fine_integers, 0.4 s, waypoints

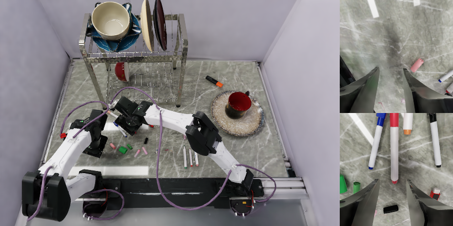R 275 175 43, 26 42 -87, 84 -54 0, 45. L 152 305 65, 8 32 -94, 97 -23 0, 39. Camera -172 20 956, 50 -3 -87, -1 -100 2
27511,17528,4268,-24715,-13589,-6534,4501,15174,30464,6503,-22761,-18071,-3892,3901

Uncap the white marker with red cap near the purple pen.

27811,17681,1571,-24712,-13457,-6583,4536,15184,30489,6510,-22755,-18066,-3901,3908
